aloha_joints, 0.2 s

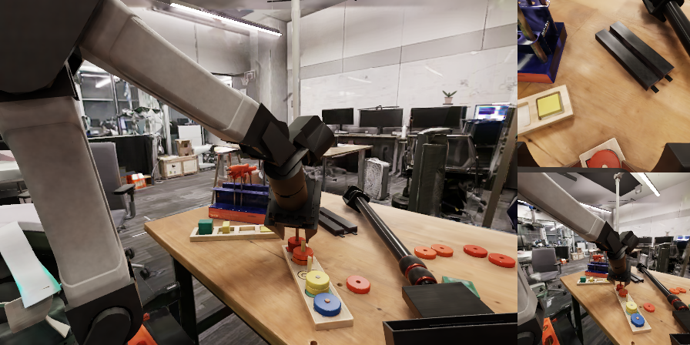R joints -9 83 51 -21 -27 -30, 344 5 42, 60 37 -70, 52 -86 -1, 46. Camera -11 -314 276, 63 75 -21, 76 -64 -3
[-0.156, 1.444, 0.886, -0.360, -0.478, -0.530, 0.62]

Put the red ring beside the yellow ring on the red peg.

[-0.155, 1.441, 0.895, -0.369, -0.473, -0.528, 0.64]
